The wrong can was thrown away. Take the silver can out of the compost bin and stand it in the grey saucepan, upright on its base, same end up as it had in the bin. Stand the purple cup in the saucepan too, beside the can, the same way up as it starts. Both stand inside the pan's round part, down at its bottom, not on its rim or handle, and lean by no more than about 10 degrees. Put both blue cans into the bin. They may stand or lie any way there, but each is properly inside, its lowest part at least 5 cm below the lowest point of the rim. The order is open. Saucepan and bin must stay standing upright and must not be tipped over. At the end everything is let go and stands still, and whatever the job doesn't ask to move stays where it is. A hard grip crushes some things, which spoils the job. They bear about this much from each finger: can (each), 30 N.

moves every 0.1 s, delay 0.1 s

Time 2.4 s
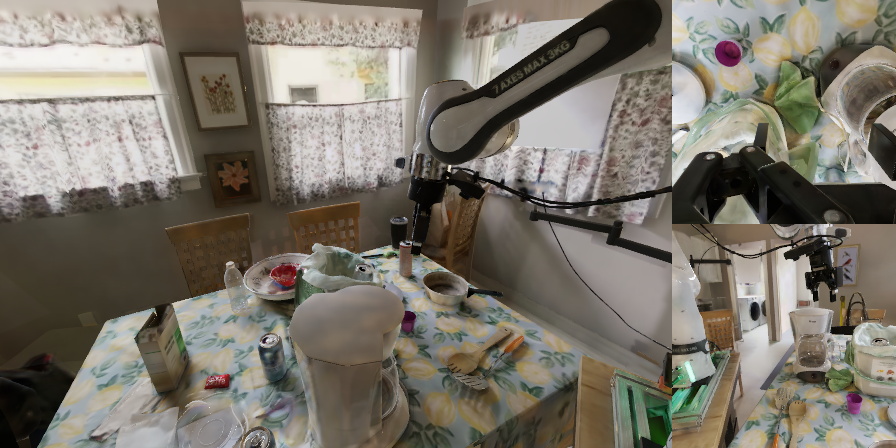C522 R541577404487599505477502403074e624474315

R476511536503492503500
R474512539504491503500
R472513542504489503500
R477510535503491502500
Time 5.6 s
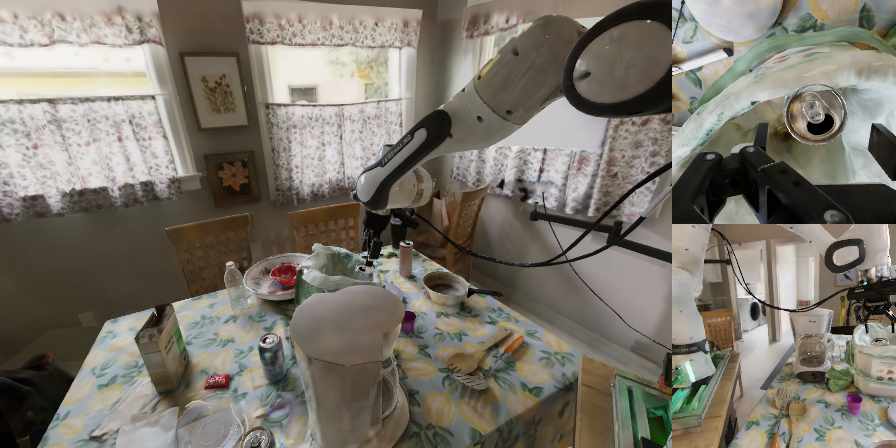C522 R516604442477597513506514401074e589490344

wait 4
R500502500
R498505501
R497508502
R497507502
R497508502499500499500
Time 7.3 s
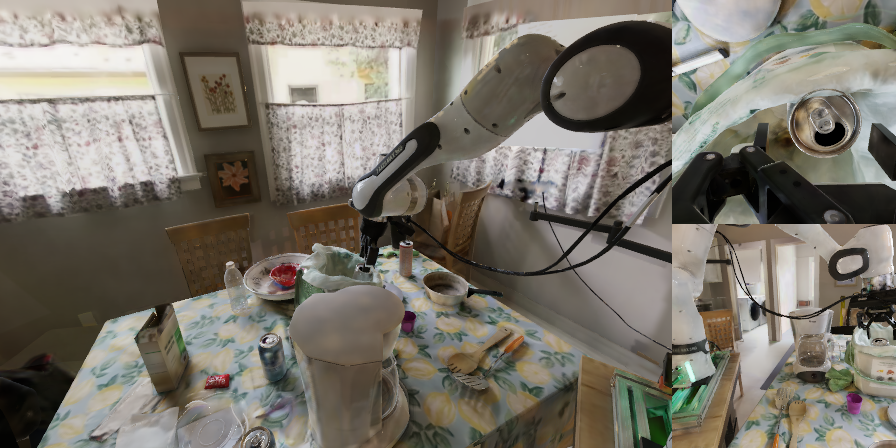C522 R514610443478597511505512401074e585494347

R498508498497499499500
R498509498497499499500
R499506498
R499507498
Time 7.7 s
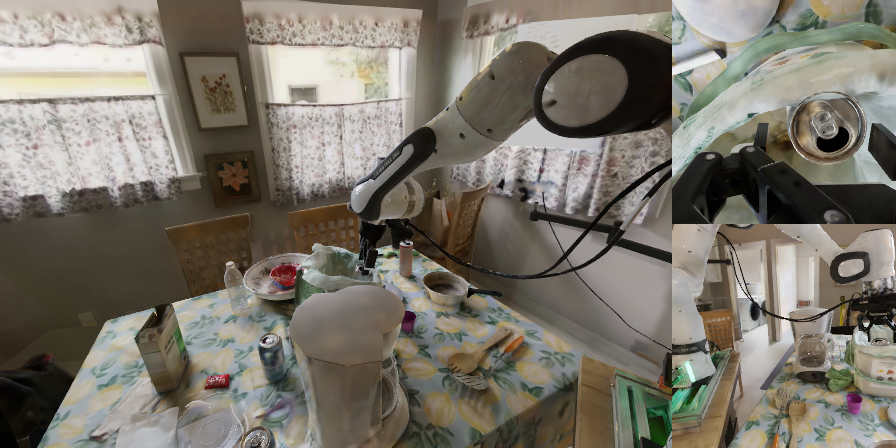C522 R513613443478597510505512401074e584496348

R499507498
R499507498
R499508499
R498509499
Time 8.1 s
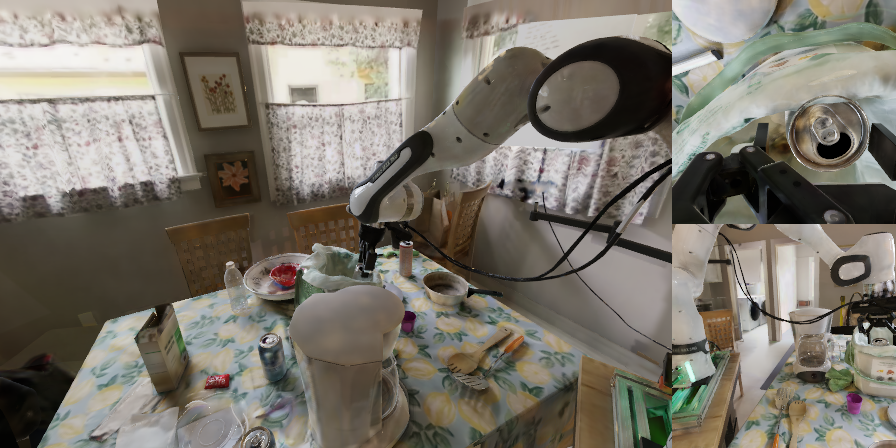C522 R513615443478597509505511401074e583497349

R498508500
R499509499
R499509499
R500508499
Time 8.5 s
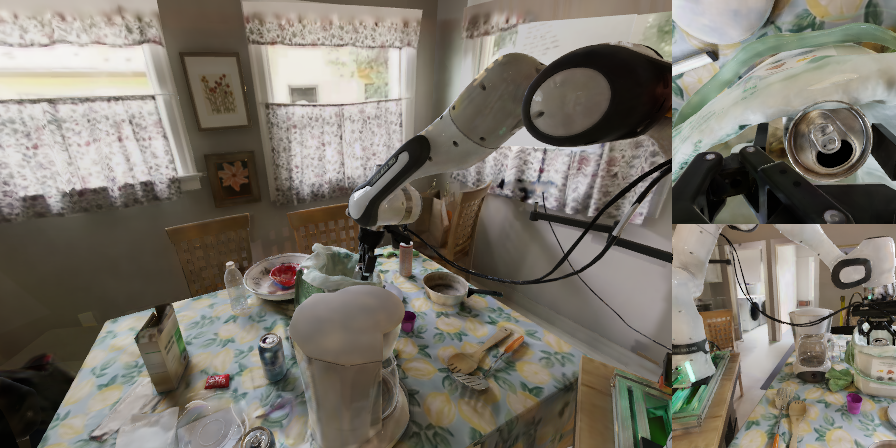C522 R513618442479597508506510401074e583498350

R499506500
R499503500
hold
hold
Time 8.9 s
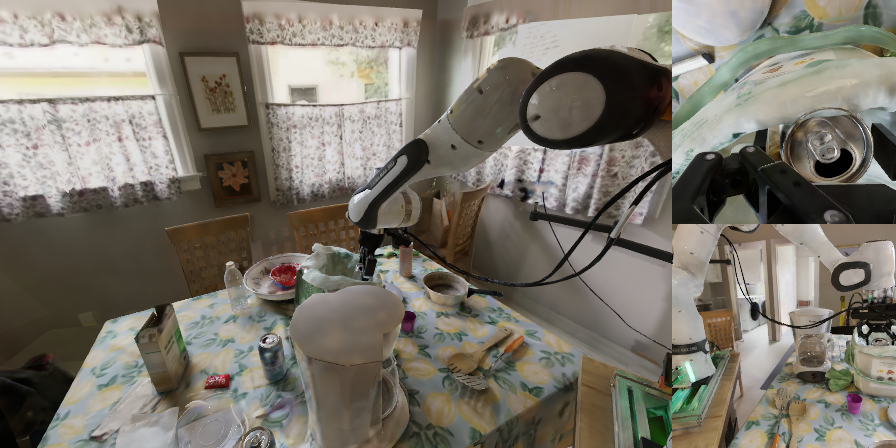C522 R513619442479597508506509401074e582499351

hold
R500499501500500500483
R500500501500500500483
R500500500500500500487
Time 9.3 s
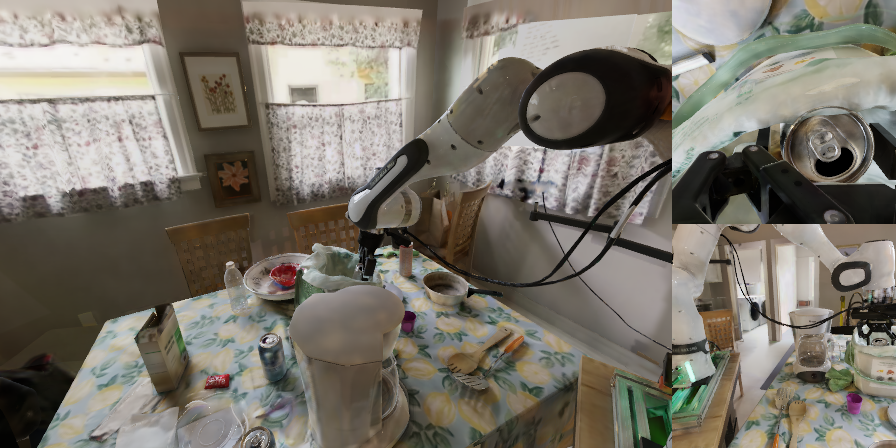C522 R513619442479597508506509401066e582499351

hold
hold
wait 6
R500500500500500500507
R500500500500500500507
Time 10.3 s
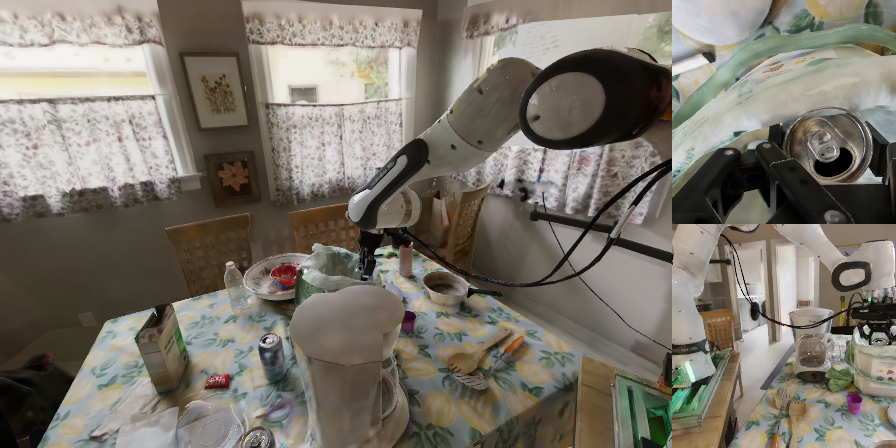C522 R512619442479597508506509401059e582499351

R500500500500500500505
hold
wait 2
R501499500500500500492
R501499500500500500492
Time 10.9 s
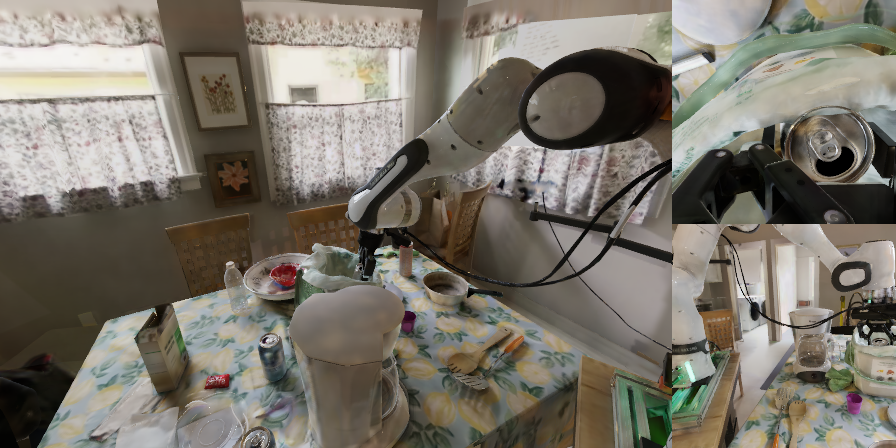C522 R512619442479597508506509401063e582499351

R500499500500500500494
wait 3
R499495500
R498491500
R498486500
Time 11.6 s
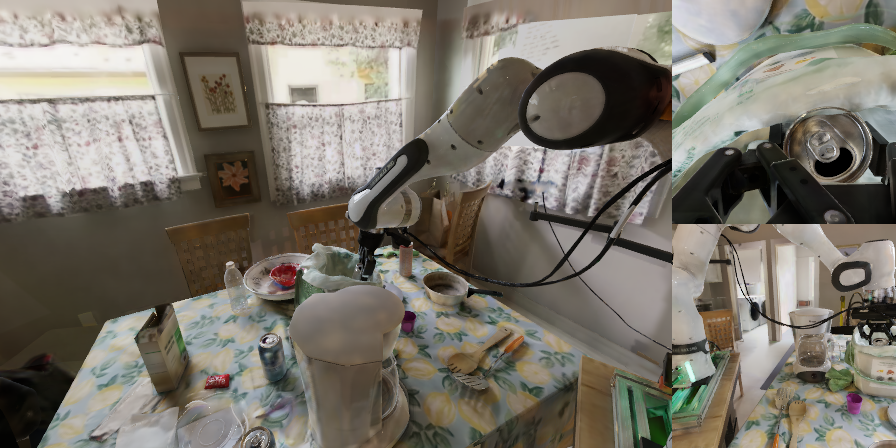C522 R512619443479597508506510401057e582499351

R498483499
R499481497
R500480495499500500500
R501479494
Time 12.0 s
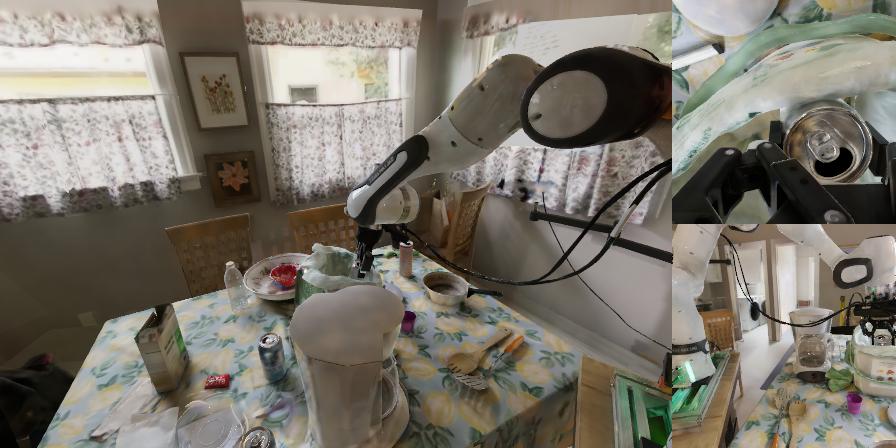C522 R510615444477597510506511401057e583498350

R501479493
R501478492499501499500
R501478492
R501475492499501500500
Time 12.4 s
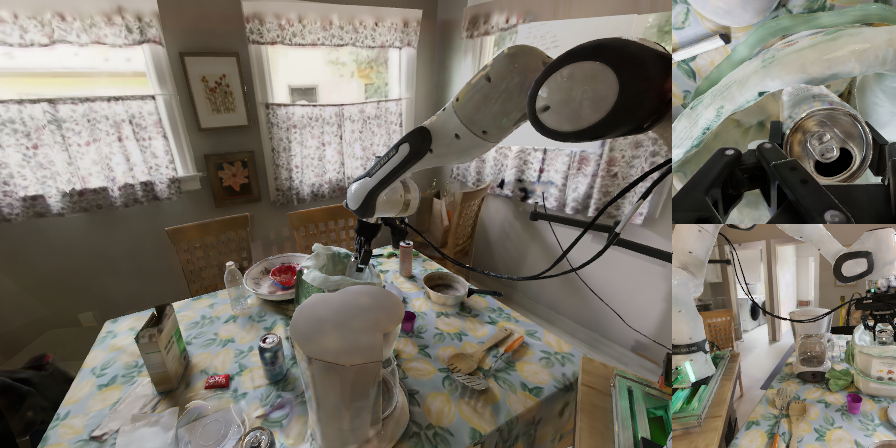C522 R509610445475596511506512401057e584496349

R501472491
R501466492500501502500
R500462492501502503500
R502455492503502507500
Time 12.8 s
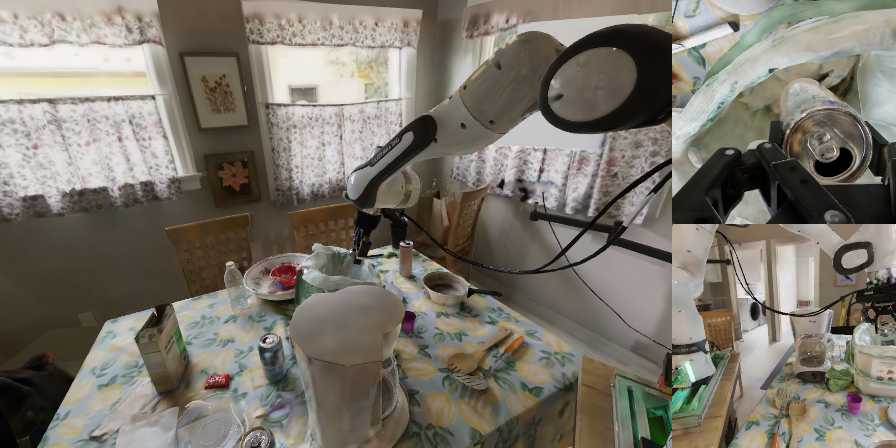C522 R508601446472595513505515401057e587493347

R504450492504502510500
R506463490503502508500
R509478489501501505500
R509492488
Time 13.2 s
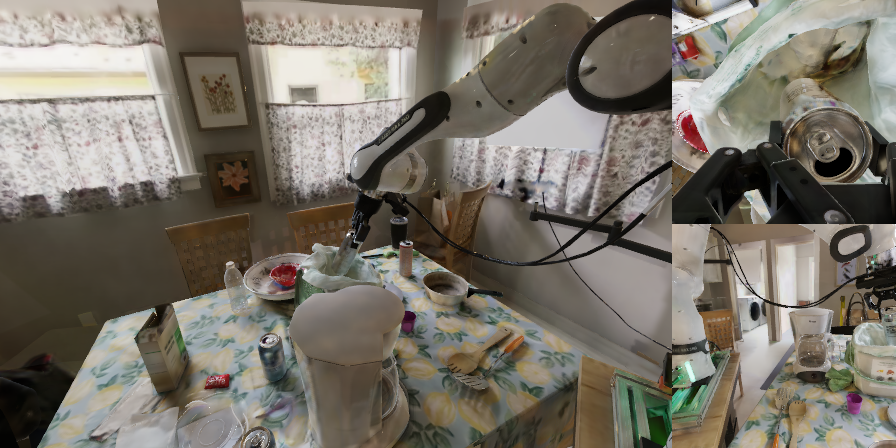C522 R507590447465592517503519402057e590490344

R507500489
R505502490
R505502491
R504500492
